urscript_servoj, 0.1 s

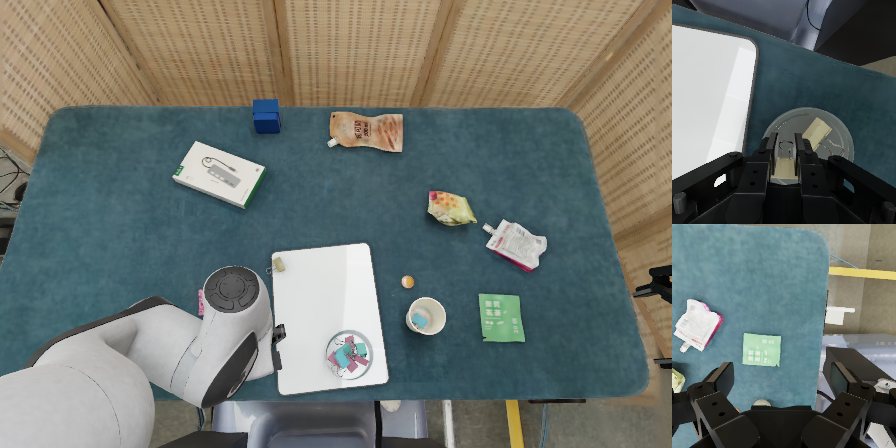R joints -27 -31 -10 -146 -6 115 7, 299 -485 302, 0 0 -100, -100 -8 0, 85. L joints -21 -2 -5 -166 -3 155 95, 268 120 38, -16 6 -99, -27 96 10, 15. Camera 218 -25 869, 36 -1 -93, 3 -100 2
servoj([-0.4795, -0.5368, -0.1755, -2.5448, -0.0961, 2.0093, 0.1180]) # right
rq_move(0) # right
servoj([-0.3616, -0.0313, -0.0915, -2.9033, -0.0440, 2.7015, 1.6650]) # left
rq_move(211) # left

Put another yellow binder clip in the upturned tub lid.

servoj([-0.3641, -0.0443, -0.0890, -2.9031, -0.0453, 2.6875, 1.6636]) # left
rq_move(169) # left
